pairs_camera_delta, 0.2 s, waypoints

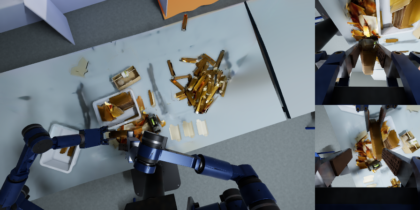R -149 186 703, -35 4 94, 6 -100 7, 63. L -247 162 774, 48 7 88, -9 -99 13, 35. Camera 1133, 0 -7 -100

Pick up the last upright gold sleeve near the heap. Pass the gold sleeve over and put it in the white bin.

R: rotation rx=+0.0 ry=-0.1 rz=+0.1 grip=+1 | L: position x=-60 y=-7 z=+46 rotation rx=-1.9 ry=+2.9 rz=-9.1 grip=-35
